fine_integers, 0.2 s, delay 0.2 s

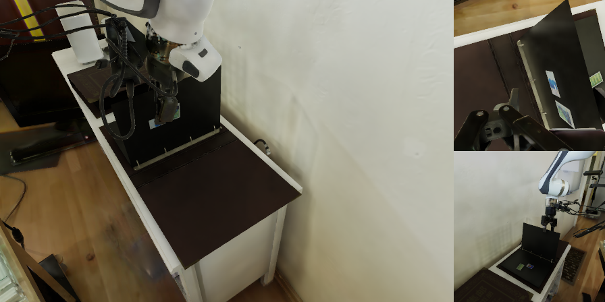R 449 -97 197, -8 43 -90, 47 81 34, 80. Camera 182 -589 570, 50 52 -69, 70 -72 -3
44918,-9676,19713,-6811,-28106,-6017,8039

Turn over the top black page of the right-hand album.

46420,-15008,16289,-4565,-28840,-7113,7978
